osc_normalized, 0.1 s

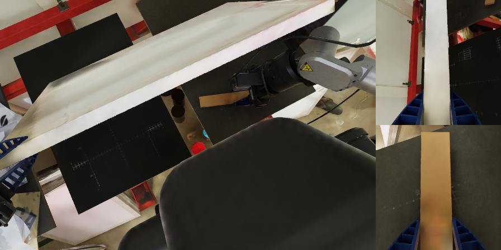R 260 -238 37, 16 47 -87, 94 -33 0, 36. L 297 248 355, 47 -67 -57, -76 1 -65, 26. Camera 132 8 767, 16 -8 -98, -47 -89 0

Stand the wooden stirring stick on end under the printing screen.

[-0.002, 0.000, -0.007, 0.000, 0.000, 0.000, 0.48, 0.000, 0.000, 0.000, 0.000, 0.000, 0.000, 0.68]
